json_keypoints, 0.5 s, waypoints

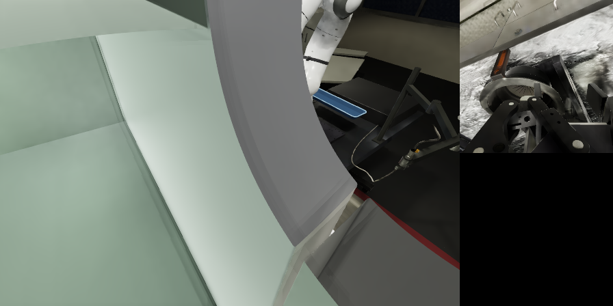R 468 -120 383, 30 -28 -91, 54 84 -8, 57. Camera 886 615 957, -45 -61 -66, -80 60 0
{"arm": {"points": [431.6, -86.6, 492.6, 447.1, -152.3, 386.2, 488.4, -87.8, 380.1]}}

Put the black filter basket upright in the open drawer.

{"arm": {"points": [458.8, -266.7, 449.0, 462.2, -328.1, 339.0, 519.1, -276.1, 338.8]}}
